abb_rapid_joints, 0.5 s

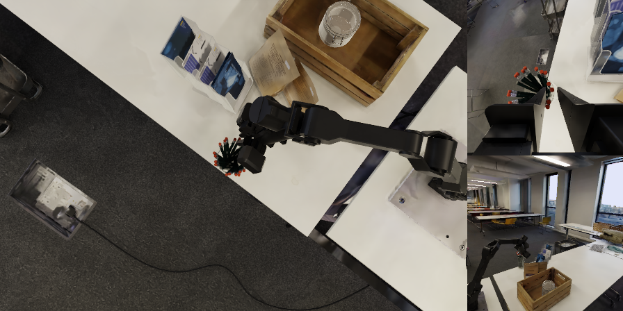R joints 24 122 106 -38 -13 17, 489 261 181, 44 45 -78, 28 -89 -36, 19. Camera 407 400 1349, 6 -8 -99, -78 -62 0
MoveAbsJ [23.9,121.7,106.4,-37.7,-13.5,17.4], vmax, fine, tool0;
g_MoveTo 19.1;

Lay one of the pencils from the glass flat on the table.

MoveAbsJ [23.9,122.1,106.6,-37.6,-13.5,17.4], vmax, fine, tool0;
g_MoveTo 0.0;
